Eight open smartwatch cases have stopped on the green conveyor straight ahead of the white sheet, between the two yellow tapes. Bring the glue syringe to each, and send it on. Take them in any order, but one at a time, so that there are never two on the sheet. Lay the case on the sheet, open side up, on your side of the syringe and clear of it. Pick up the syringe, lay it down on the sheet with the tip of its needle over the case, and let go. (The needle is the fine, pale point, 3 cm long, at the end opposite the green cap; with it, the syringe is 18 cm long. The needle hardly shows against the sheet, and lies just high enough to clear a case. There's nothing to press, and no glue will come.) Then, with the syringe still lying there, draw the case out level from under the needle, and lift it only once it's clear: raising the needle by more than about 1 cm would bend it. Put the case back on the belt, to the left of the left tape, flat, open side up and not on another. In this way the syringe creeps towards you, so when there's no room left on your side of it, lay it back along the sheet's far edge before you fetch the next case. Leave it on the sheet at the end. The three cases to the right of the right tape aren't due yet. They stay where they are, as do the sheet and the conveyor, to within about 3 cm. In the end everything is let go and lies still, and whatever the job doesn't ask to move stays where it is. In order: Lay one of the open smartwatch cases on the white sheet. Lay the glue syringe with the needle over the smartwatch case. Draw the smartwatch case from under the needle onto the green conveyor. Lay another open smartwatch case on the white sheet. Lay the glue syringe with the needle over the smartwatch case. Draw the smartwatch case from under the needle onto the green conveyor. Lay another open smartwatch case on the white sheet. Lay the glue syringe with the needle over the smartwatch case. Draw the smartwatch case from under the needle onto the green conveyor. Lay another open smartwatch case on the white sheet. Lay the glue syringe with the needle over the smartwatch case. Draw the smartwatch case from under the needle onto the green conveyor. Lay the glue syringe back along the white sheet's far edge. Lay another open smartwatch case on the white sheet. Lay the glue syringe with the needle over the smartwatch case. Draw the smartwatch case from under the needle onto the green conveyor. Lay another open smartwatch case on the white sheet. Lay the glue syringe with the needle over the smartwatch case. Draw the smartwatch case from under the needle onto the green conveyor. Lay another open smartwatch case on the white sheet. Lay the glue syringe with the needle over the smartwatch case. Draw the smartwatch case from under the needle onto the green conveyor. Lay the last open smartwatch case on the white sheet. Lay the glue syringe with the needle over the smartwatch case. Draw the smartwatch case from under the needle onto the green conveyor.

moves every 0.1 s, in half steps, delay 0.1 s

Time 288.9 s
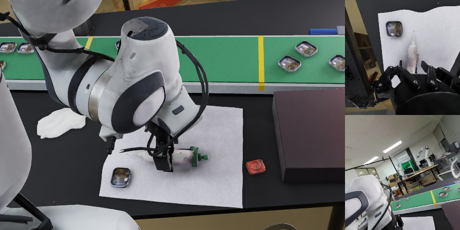C550 R479685374500600500514500599068e454523324

R498500496497500501460
R499500497497500501460
R501498498500500500460
R502498501500500500460
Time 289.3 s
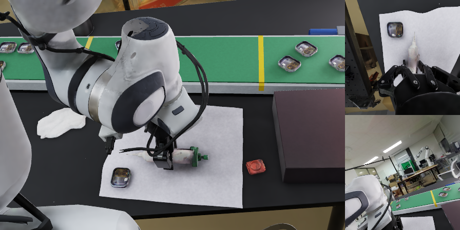C550 R478685374500600499514501599043e454523324

R502500501500500500462
R500500500500500500470
R500500500500500500473
R500500500500500500474
